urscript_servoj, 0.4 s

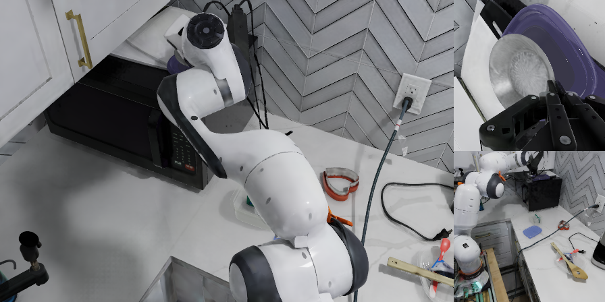R joints 22 24 20 -65 -21 132 -71, 697 469 386, 62 28 -73, -66 -31 -68, 5. Camera -217 76 1113, 65 24 -72, 34 -94 0
servoj([0.3790, 0.4252, 0.3455, -1.1402, -0.3748, 2.2964, -1.2469])
rq_move(241)

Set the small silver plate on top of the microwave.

servoj([0.3738, 0.4215, 0.3444, -1.1696, -0.3782, 2.3391, -1.2364])
rq_move(195)
